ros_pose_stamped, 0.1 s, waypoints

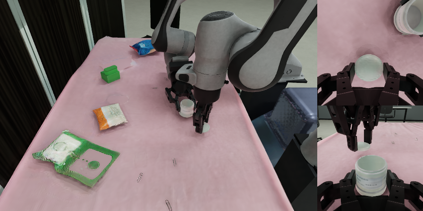R 415 69 25, -19 94 -29, 98 19 -1, 47. L 369 176 46, -3 2 -100, -43 -90 -1, 46. Camera 481 653 507, 5 -77 -64, -100 -6 0
right_pose: {position: {x: 0.4150, y: 0.0691, z: 0.0252}, orientation: {x: -0.512, y: -0.618, z: -0.377, w: 0.462}}
right_gripper: {position: 0.0468}
left_pose: {position: {x: 0.3693, y: 0.1765, z: 0.0462}, orientation: {x: -0.975, y: 0.222, z: 0.019, w: 0.008}}
left_gripper: {position: 0.0459}

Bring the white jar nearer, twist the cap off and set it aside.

right_pose: {position: {x: 0.4151, y: 0.0687, z: 0.0246}, orientation: {x: -0.511, y: -0.618, z: -0.379, w: 0.462}}
right_gripper: {position: 0.0068}
left_pose: {position: {x: 0.3670, y: 0.1824, z: 0.0362}, orientation: {x: -0.975, y: 0.224, z: 0.001, w: -0.001}}
left_gripper: {position: 0.0061}
